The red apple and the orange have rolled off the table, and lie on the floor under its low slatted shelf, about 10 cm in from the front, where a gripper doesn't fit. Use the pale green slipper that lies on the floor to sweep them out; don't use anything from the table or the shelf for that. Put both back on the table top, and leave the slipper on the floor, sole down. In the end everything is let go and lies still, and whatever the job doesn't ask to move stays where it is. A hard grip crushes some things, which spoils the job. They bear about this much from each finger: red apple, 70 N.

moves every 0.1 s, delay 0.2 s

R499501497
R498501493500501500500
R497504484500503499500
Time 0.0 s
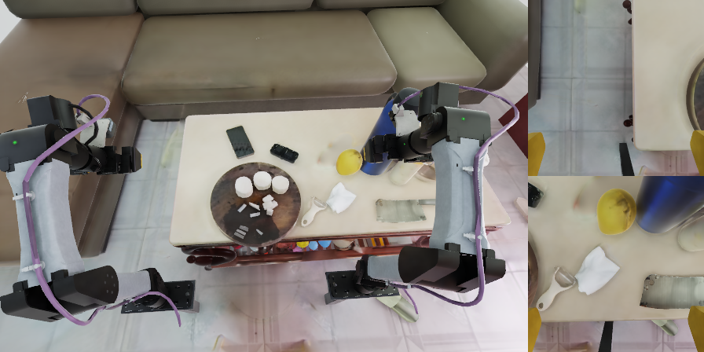C559 R585639351497590543600502505093 L406635341498587548600499506093

R497505475501506499500
R501510464501511499500
R506515459501514499500
R517529458499520500500
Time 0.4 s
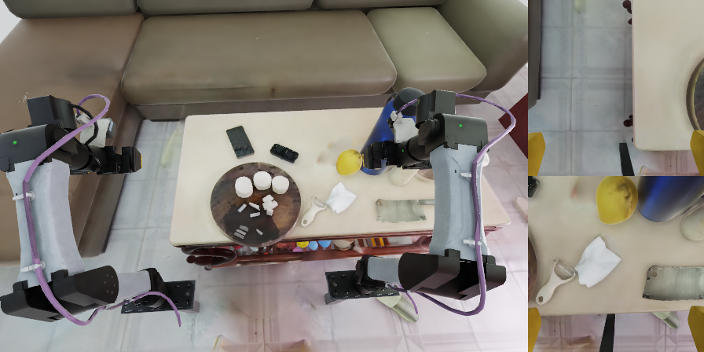C559 R585643346497591540600502502093 L406635341498587548600499506093

R528539459497526502500
R539549461495531503500
R544553464495533503500
R546556467495533503500
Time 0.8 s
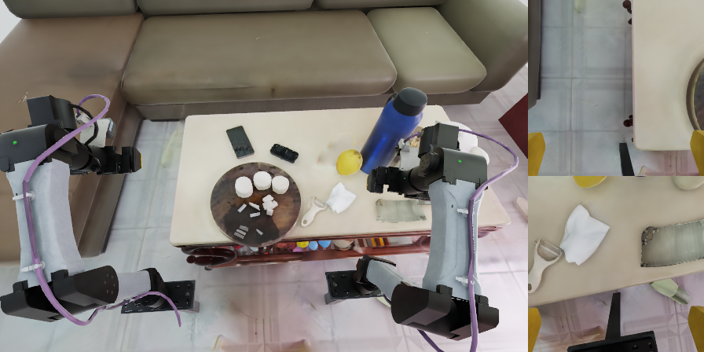C559 R590654330503594535598504481093 L406635341498587548600499506093

R546557468496532502500
R547556469496531502500
R547556469497530501500
R548557469496528500500
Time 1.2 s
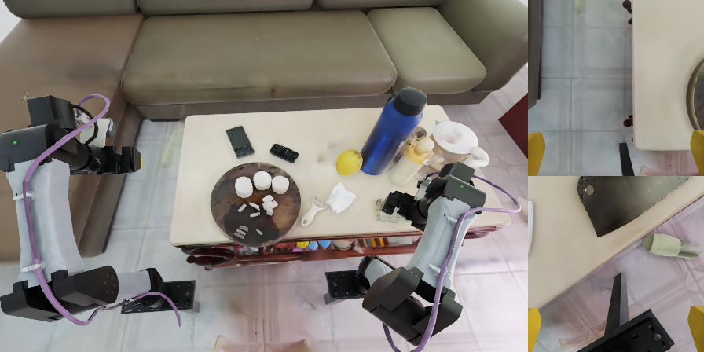C559 R602673318507597522586505448093 L406635341498587548600499506093

R549560467496527500500
R549561466496527499500
R551562466496528498500
R550565469496528497500
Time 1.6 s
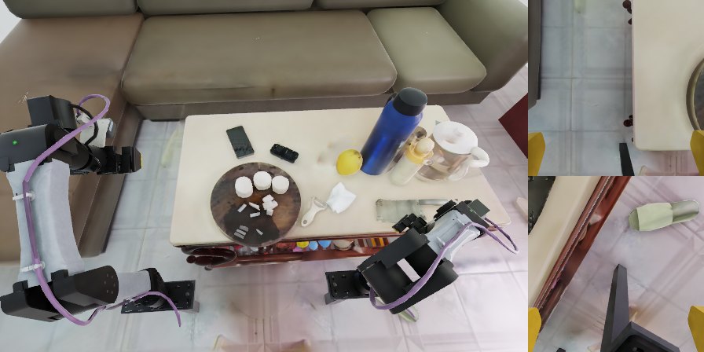C559 R616696304505599510557505418093 L406635341498587548600499506093

R551567471496529496500
R550570473496531494500
R550571474496532493500
R548573475496533492500
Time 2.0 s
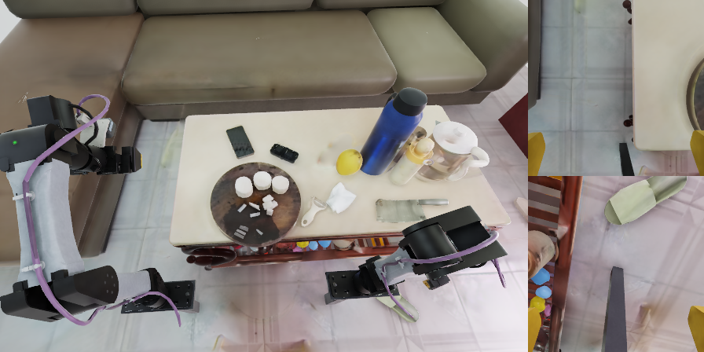C559 R626716295501600503533503406093 L406635341498587548600499506093

R548573475496533491500
R554572475496534488500
R556572475495534486500
R551574474495534486500
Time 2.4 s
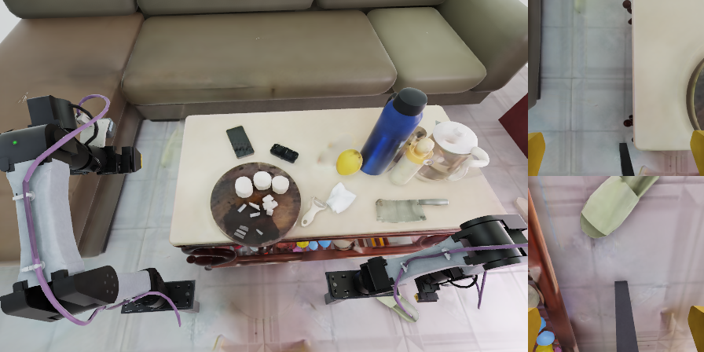C559 R633742287496600498502498400093 L406635341498587548600499506093

R543575473495534487500
R535573474496533488500
R530570476496532489500
R524562480497529490500
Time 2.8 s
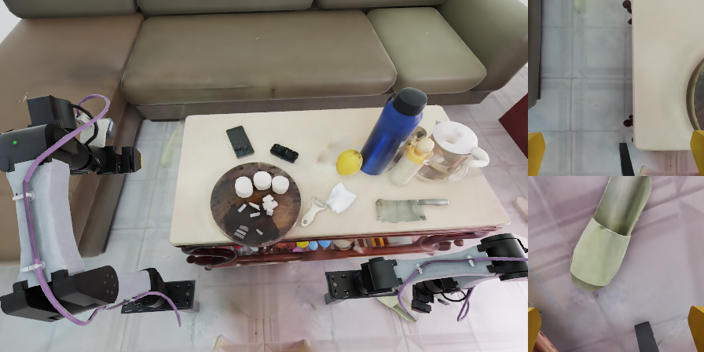C559 R646772281504600494467496406093 L406635341498587548600499506093

R519555483497526491500
R511544487497522493500
R506537489497519494500
R502526492497514496500
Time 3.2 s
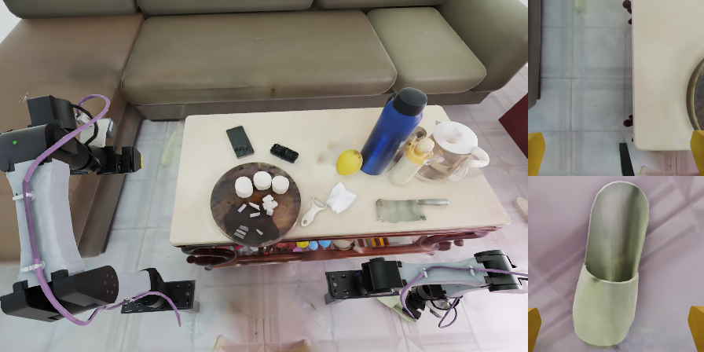C559 R653793277510599491443498418093 L406635341498587548600499506093

R501519493497511498500
R500511494497508499500
R499507494498505499500
R497505495498504500500
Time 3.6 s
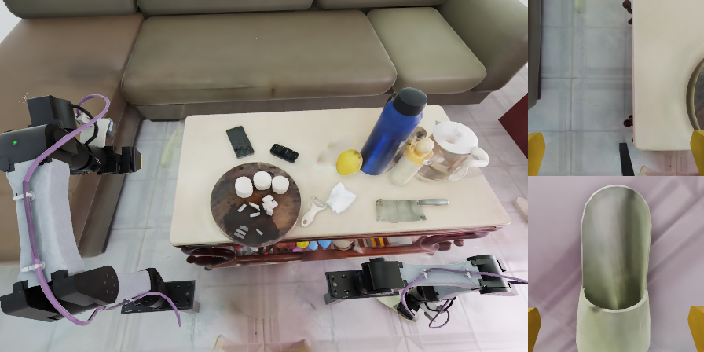C559 R654800276513599489434500425093 L406635341498587548600499506093

R495505495498503501500
R493505495498503502500
R493505496498502502500
R494505496498502502500
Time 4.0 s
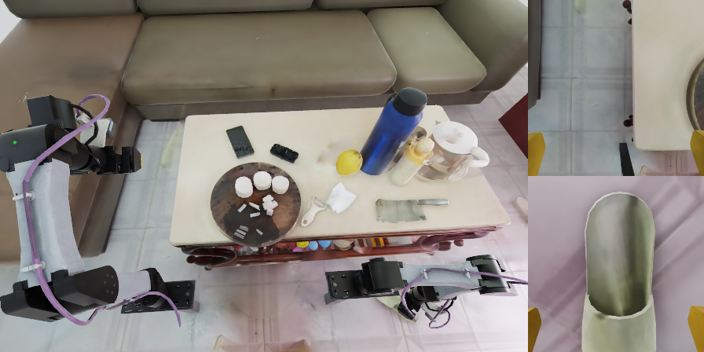C559 R655801275514598489432501427093 L406635341498587548600499506093

R497503496
R499501497
R499500498
hold
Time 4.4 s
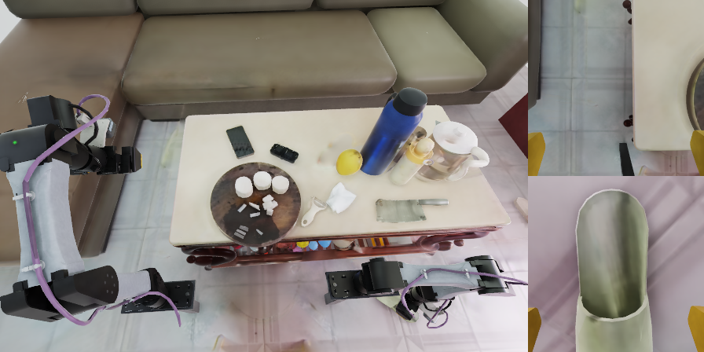C559 R654802275513598487431500428093 L406635341498587548600499506093

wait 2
R500502500
R501504500
R502511498
R501518497
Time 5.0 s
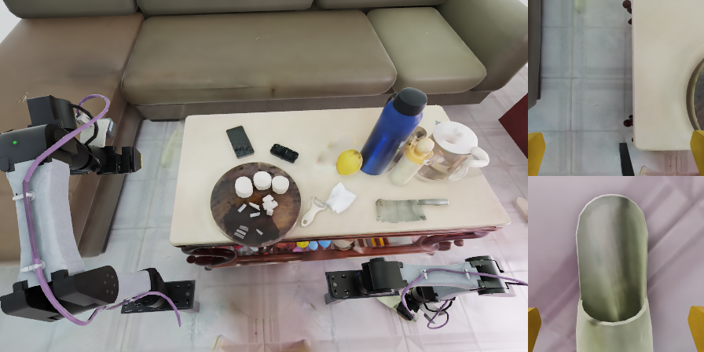C559 R655802274514598486431500428093 L406635341498587548600499506093

R501527495
R500532495
R499535496500499503500
R497535498500498504500
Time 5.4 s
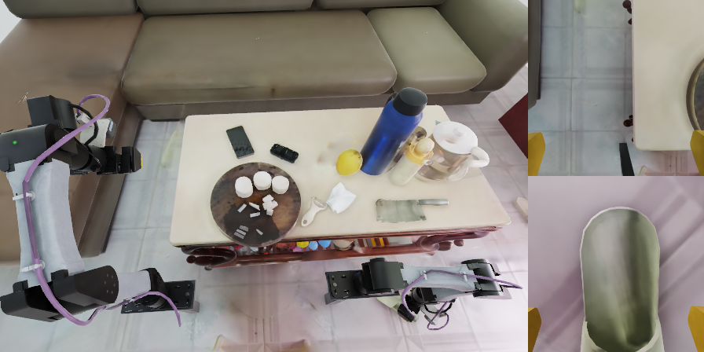C559 R659808273516598486430501429093 L406635341498587548600499506093

R494531500500498504500
R493526501500497504500
R492518501500497504500
R493512501500497503500
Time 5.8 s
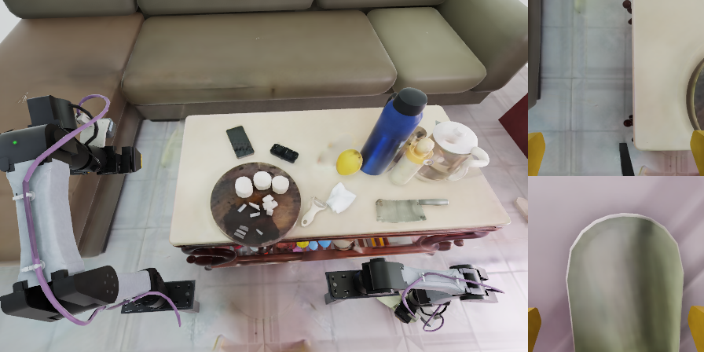C559 R660819272516598486429501430093 L406635341498587548600499506093

R493506501500497503500
R495503501500497503500
R495502501500497503500
R495502500500497503500
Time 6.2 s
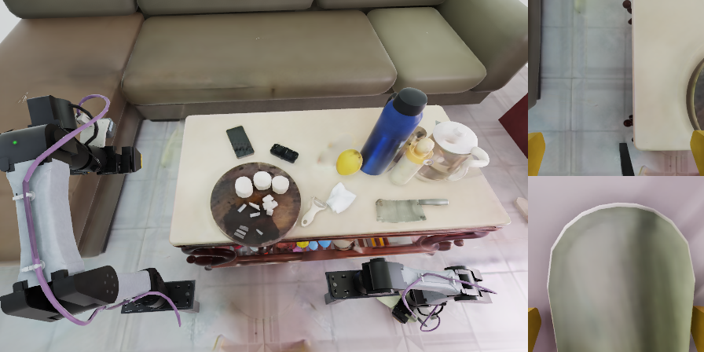C559 R659823272515598486429501430093 L406635341498587548600499506093

R494502501500497503500
R494502501500497503500
R495502501500498502500
R496501501
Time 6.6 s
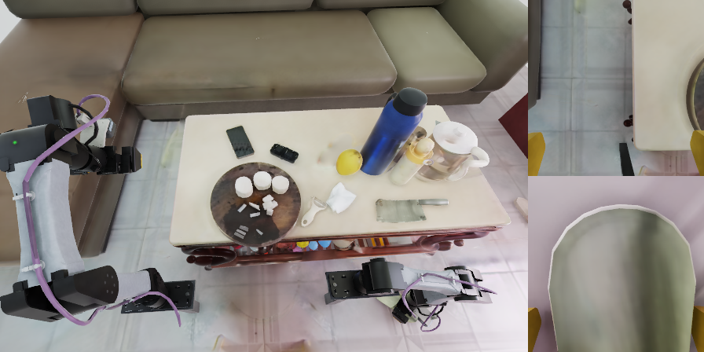C559 R659823272515598486429501429093 L406635341498587548600499506093

hold
hold
hold
R500500500501500500460
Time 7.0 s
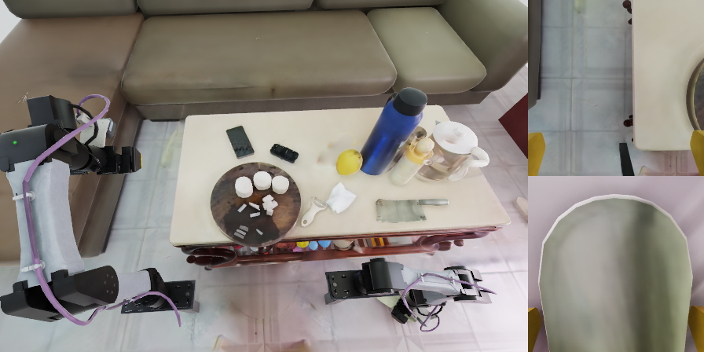C559 R658823272513598486430499428093 L406635341498587548600499506093

R500500500501500500460
R500500501501500500460
R500500501501500500460
R500500501501500500460
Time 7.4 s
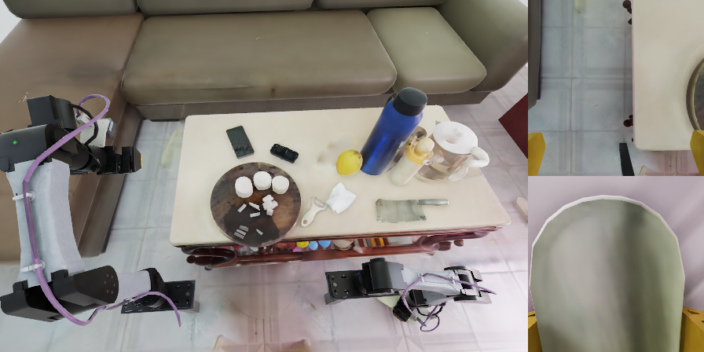C559 R658823272513598486431499428071 L406635341498587548600499506093

R500500501501500500460
R514487500500500498490
R529473499500499496490
R527461499501498499490
R528448499501496501490
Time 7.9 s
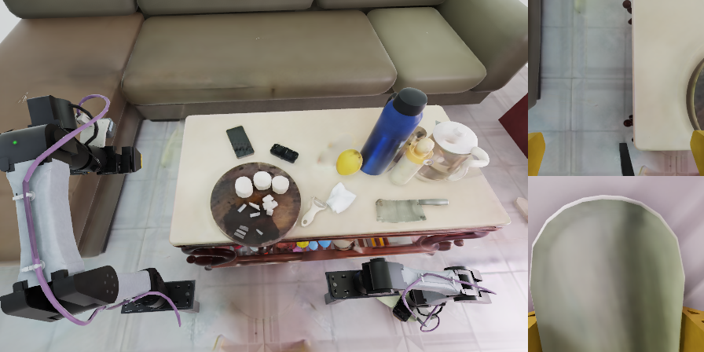C559 R658823272513598486431499428072 L406635341498587548600499506093

R528434502502494504490
R525425504502493506490
R518414509503491510490
R511407513503490513490
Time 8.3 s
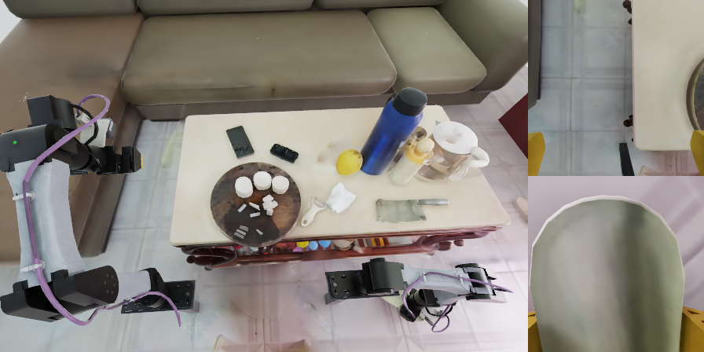C559 R661811272509599486433496426072 L406635341498587548600499506093

R505402517504488515490
R499401520504487515490
R492401524504486516490
R486402525504486517490
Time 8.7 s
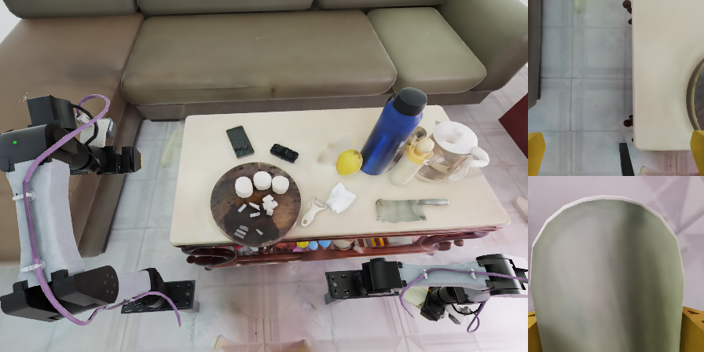C559 R666784273500599488440491421072 L406635341498587548600499506093

R479405526504487518490
R472407526504487519490
R467408527504487519490
R465407528504487518490
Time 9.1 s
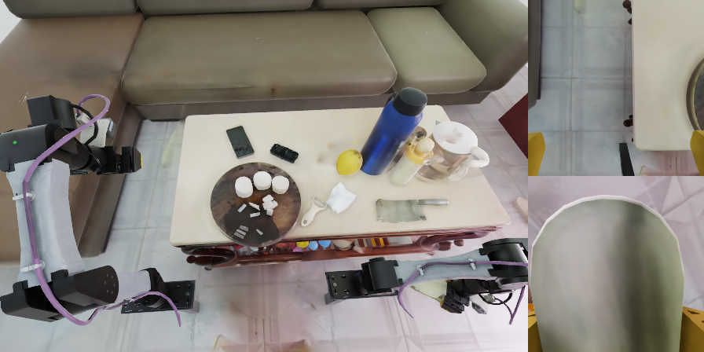C559 R668759278492599489450487414072 L406635341498587548600499506093

R462407531504487516490
R460407534503487514490
R452410539502486511490
R444414543501486509490
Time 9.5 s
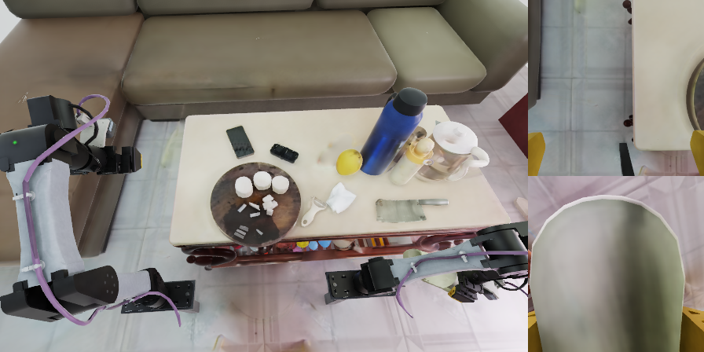C559 R659731285478597489465481408072 L406635341498587548600499506093

R433422545500487506490
R423431545499488506490
R417441542498489505490
R416446540498490503490
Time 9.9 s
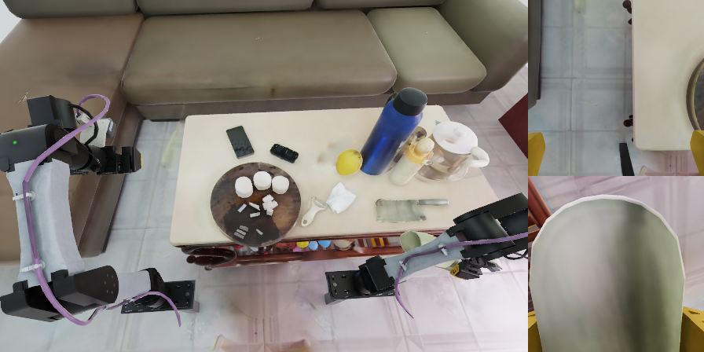C559 R647708299479597485483482403072 L406635341498587548600499506093

R412453535498489502490
R409458530499488501490
R406466523499487500490
R405473517499486500490
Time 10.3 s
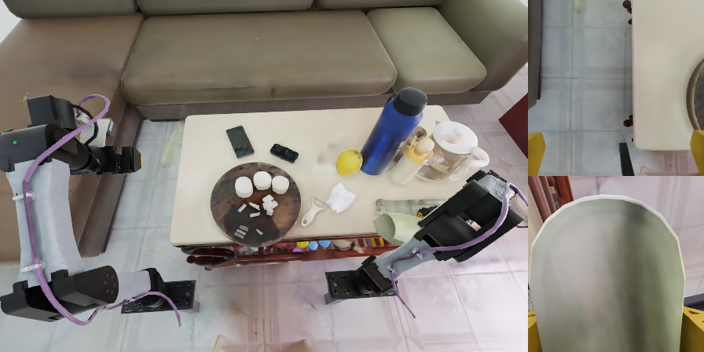C559 R624693313484597481502482402072 L406635341498587548600499506093

R414481509499487500490
R424487502499489501490
R441491495498493501490
R452493492499495501490
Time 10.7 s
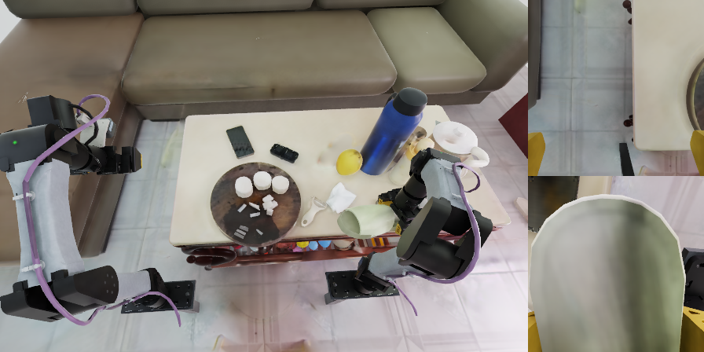C559 R596686322493598481527483405072 L406635341498587548600499506093

R466493490499498500490
R475494489
R485494489
R490495488498503501490
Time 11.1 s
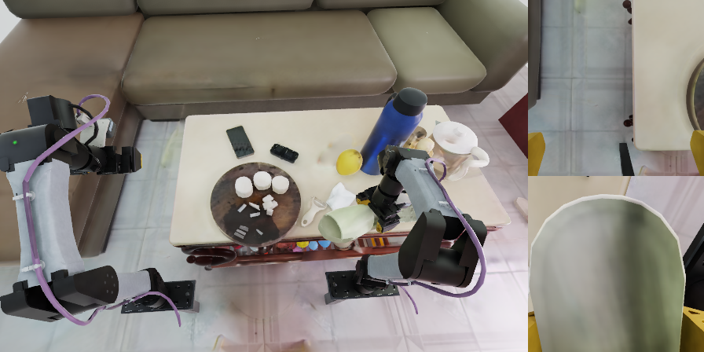C559 R584685323496598480537483409072 L406635341498587548600499506093

R492495488498502502490
R492495488498502502490
R492495488
R492495488
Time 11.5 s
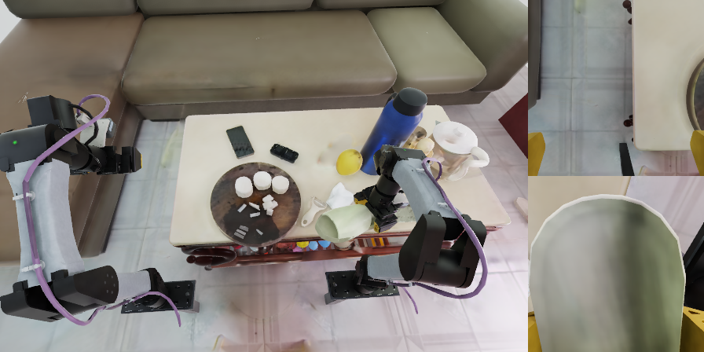C559 R582685323497598481536483408072 L406635341498587548600499506093

R493495490
R495497493
R498499496
hold
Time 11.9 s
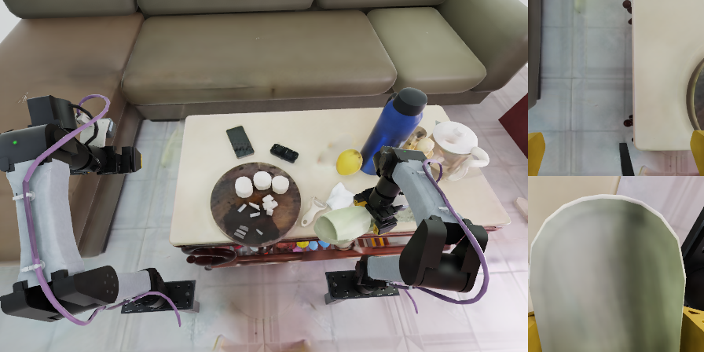C559 R581684321496598480536483408072 L406635341498587548600499506093

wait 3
R497500501501498500490
R493500501501497499490
R483500500502493499490
R476500500502491499490
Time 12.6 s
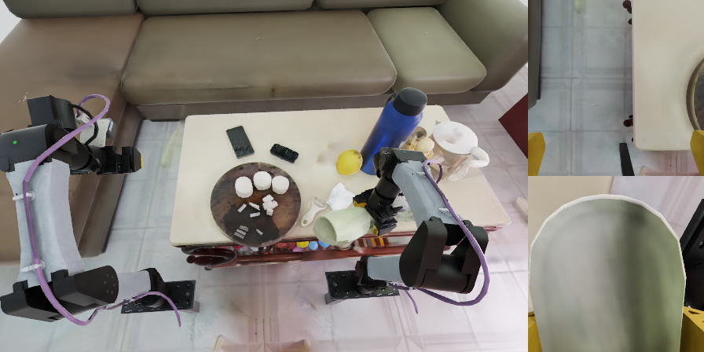C559 R579683319495598479536482408072 L406635341498587548600499506093

R465501498503487499490
R458501496503485498490
R449503491504482498490
R445504488506480498490
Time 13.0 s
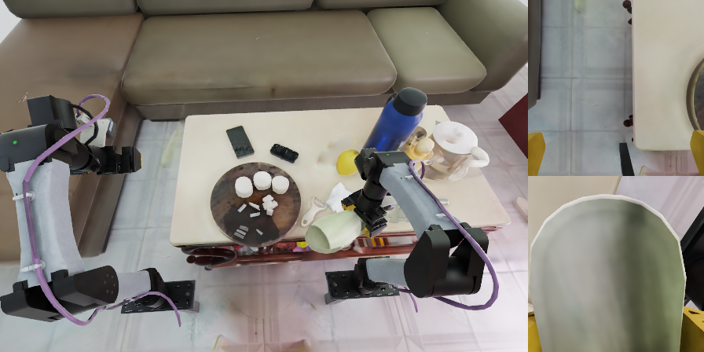C559 R571683318499598479549482415072 L406635341498587548600499506093

R444508483507479499490
R443510481509479500490
R443516477510479501490
R442520474511478502490
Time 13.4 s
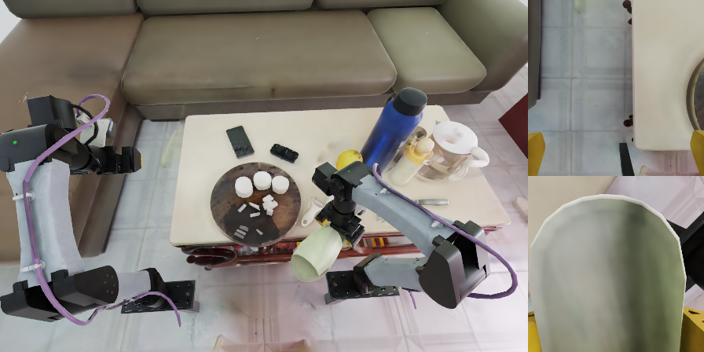C559 R554684309509598482573481434072 L406635341498587548600499506093

R441531470511477502490
R438541468512475502490
R437554468512474503490
R436561469513473506490
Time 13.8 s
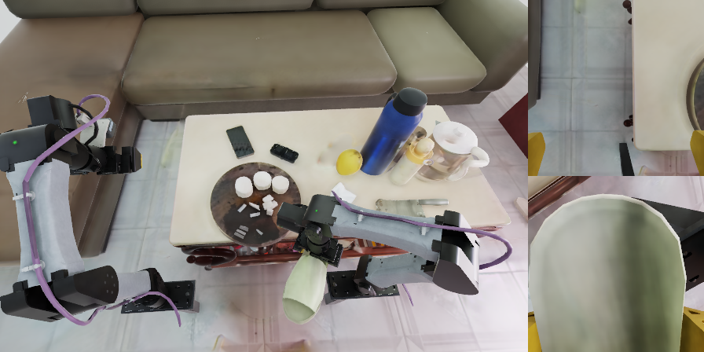C559 R541689296515598490589482457072 L406635341498587548600499506093

R436568474512474508490
R435573476511473510490
R434579484508473511490
R433582490506472512490
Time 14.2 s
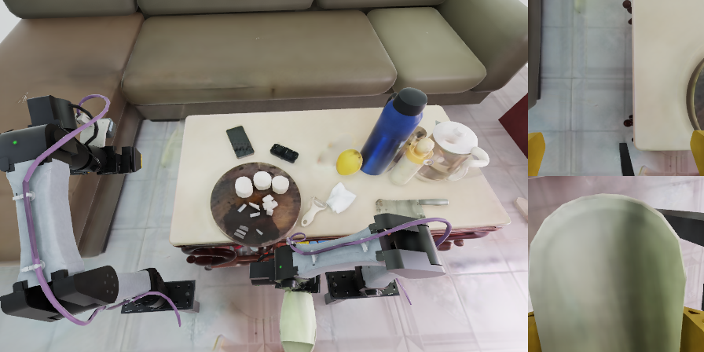C559 R529706281522598503597478489072 L406635341498587548600499506093

R430583497503471513490
R425583500502470515490
R425584502500469516490
R429585504500468515490
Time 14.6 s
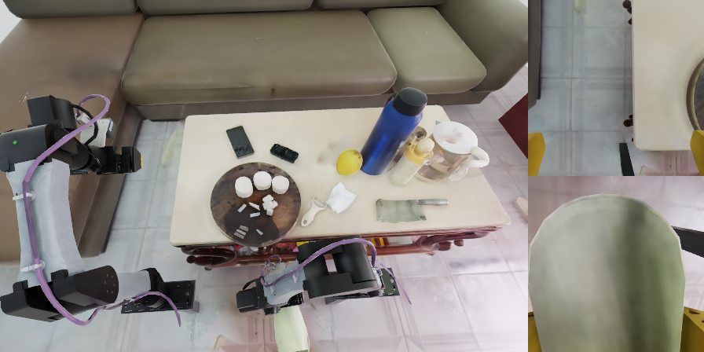C559 R518735275522597512596476517072 L406635341498587548600499506093

R435587505500467514490
R438588508500467514490
R442588510501467514490
R446589511501468514490
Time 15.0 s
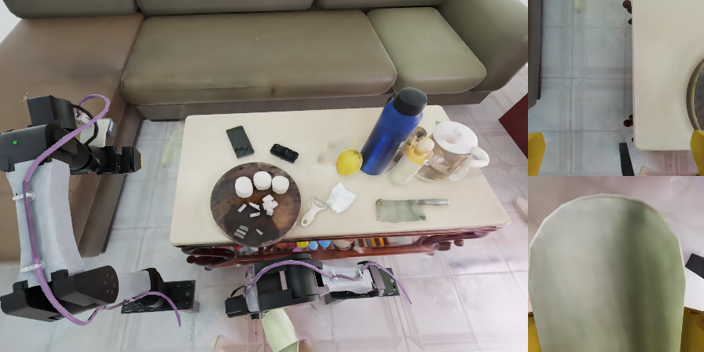C559 R504763273513598513588482544072 L406635341498587548600499506093

R451589513501468514490
R455589514501469514490
R463582513501470514490
R469575511501472513490
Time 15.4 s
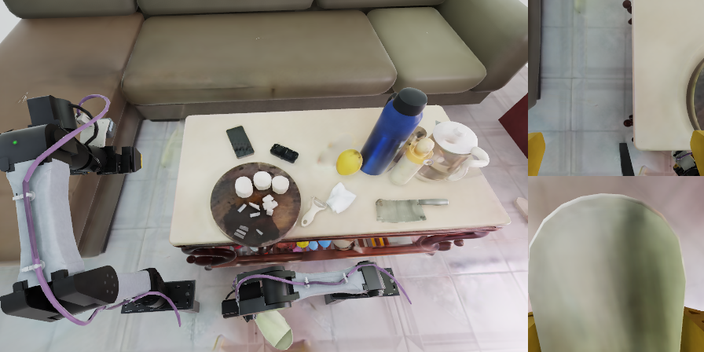C559 R493792274503599511573490568072 L406635341498587548600499506093

R476561508501476512490
R479552506500479512490
R483536505500484511490
R485527505500488510490
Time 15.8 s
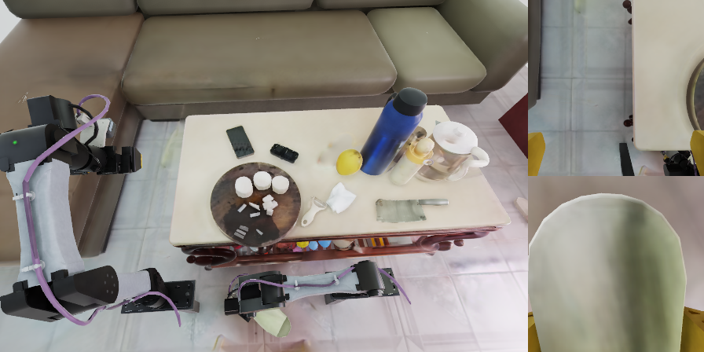C559 R488814276495599509555495584072 L406635341498587548600499506093

R487516506501492508490
R487511505501495508490
R488508506501497508490
R490508506501498507490
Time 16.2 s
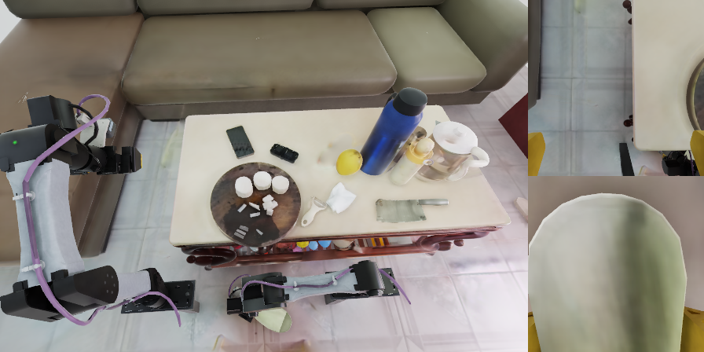C559 R487821276492599508546497589072 L406635341498587548600499506093

R490508506501498507490
R491508506501499507490
R492507505501499506490
R493505503501499505490
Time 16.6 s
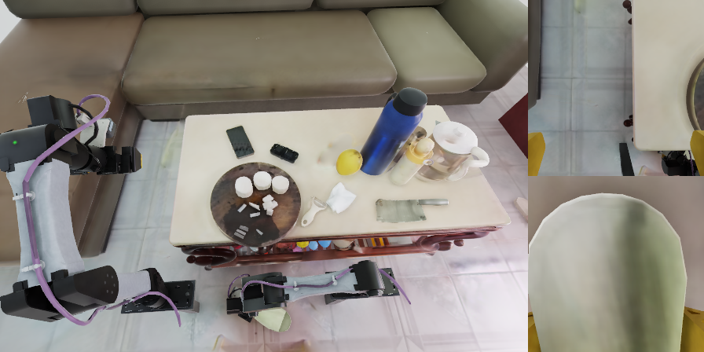C559 R486821276490599508544498590072 L406635341498587548600499506093

R492501501500499504490
R492499501500500503490
R494498501
R497499501
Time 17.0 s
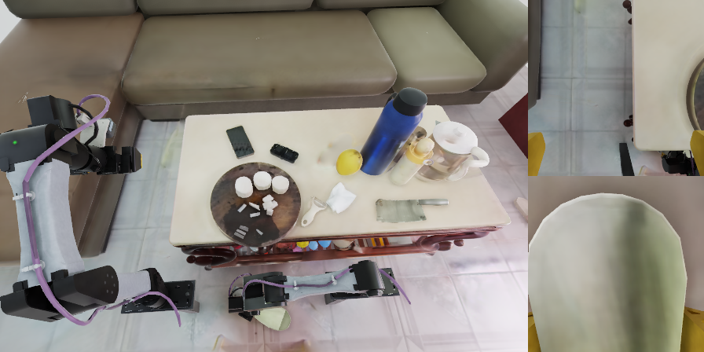C559 R486823277487599507544499590072 L406635341498587548600499506093

hold
hold
hold
R500499500500500500522
R501500500500500500522
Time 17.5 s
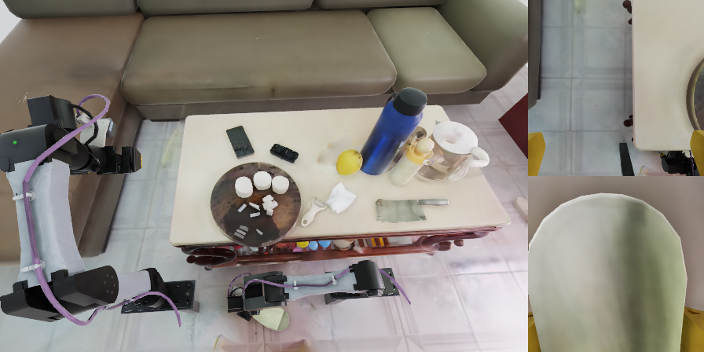C559 R484823277485599507544500590072 L406635341498587548600499506093

R501500500500500500520
hold
hold
hold
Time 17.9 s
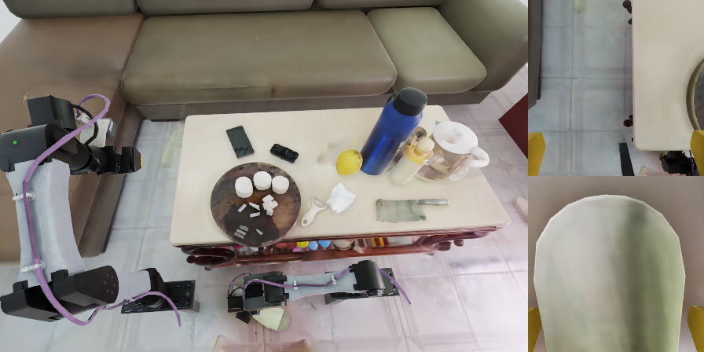C559 R484823277485599507544500590092 L406635341498587548600499506093

R491490499500500502500
R481481499500500504500
R482471499500500504500
R479461499500500504500
R480457498502501507500
R483460498503501510500
